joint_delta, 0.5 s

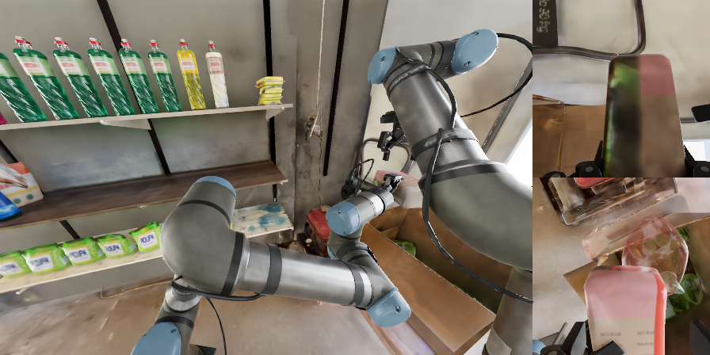R joints -89 -104 -36 -140 91 1, 463 -426 551, -15 0 -99, 0 -100 0, 87. L joints 11 -65 91 -204 -64 -90, 404 -401 476, 63 -78 -2, -1 -3 100, 56. Camera -101 -26 761, 89 14 -43, 12 -99 -7

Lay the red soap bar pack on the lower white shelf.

R500500500500500500501 L614343689716515655460
